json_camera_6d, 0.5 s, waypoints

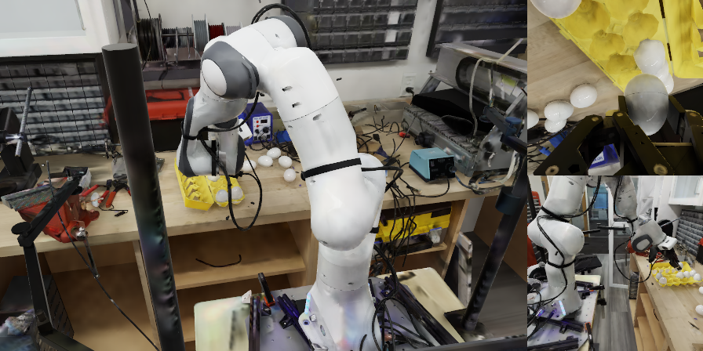R -144 -56 1359, -11 29 95, -97 -26 -4, 44. Camera 772, 0 -86 -51
{"arm": {"position": [-0.144, -0.056, 1.359], "rotation": [-0.232, 0.924, -0.305, -0.966, -0.255, -0.040], "gripper": 0.044}}

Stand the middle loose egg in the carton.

{"arm": {"position": [-0.168, -0.014, 1.373], "rotation": [0.101, 0.982, -0.160, -0.990, 0.084, -0.109], "gripper": 0.003}}
